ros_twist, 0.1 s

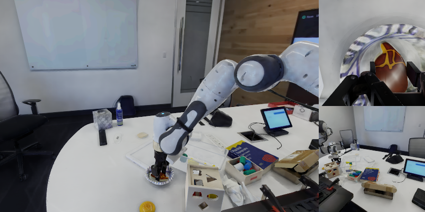R 542 379 25, -1 0 -100, -61 79 1, 52. Camera -157 618 681, 89 -28 -35, -29 -96 3

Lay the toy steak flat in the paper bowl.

twist: {linear: {x: 0.001, y: 0.002, z: -0.006}, angular: {x: 0.00, y: 0.00, z: 0.00}}
gripper: {position: 0.013}
